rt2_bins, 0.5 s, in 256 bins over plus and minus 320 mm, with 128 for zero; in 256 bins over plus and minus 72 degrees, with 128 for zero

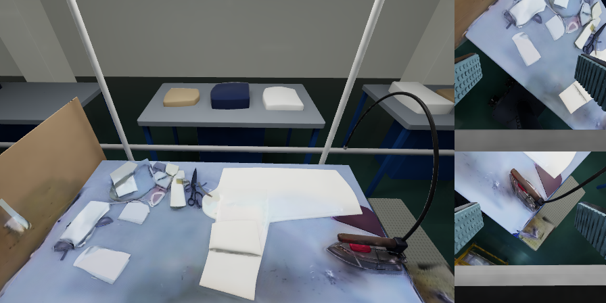R 355 -489 523, 32 1 -95, 61 -76 20, 84. L 357 500 521, 32 -1 -95, 64 -74 22, 84. Base. Head 0 39. Camera 107 -1 790, 78 0 -63, 0 -100 -1

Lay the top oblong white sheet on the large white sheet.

0 128 128 128 128 128 128 0 128 128 128 128 128 128 0 138 127 128 128 128
